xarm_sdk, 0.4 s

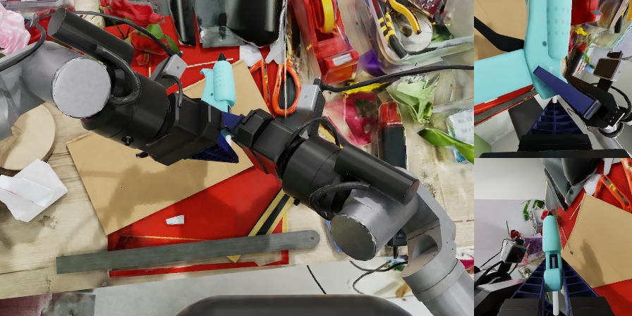R 378 35 122, 59 70 -41, -27 -31 -91, 26. L 315 8 140, -17 -68 -71, 23 -73 65, 0. Camera 170 4 1009, 16 0 -99, -1 -100 0
right.set_servo_cartesian([378.3, 34.9, 122.2, -114.2, 0.1, -40.2])
right.set_gripper_position(217)
left.set_servo_cartesian([314.6, 7.7, 139.9, 137.7, 16.6, 3.3])
left.set_gripper_position(0)

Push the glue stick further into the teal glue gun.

right.set_servo_cartesian([377.6, 35.7, 122.6, -114.2, 0.1, -40.2])
right.set_gripper_position(46)
left.set_servo_cartesian([319.3, 7.9, 139.6, 137.6, 16.2, 3.6])
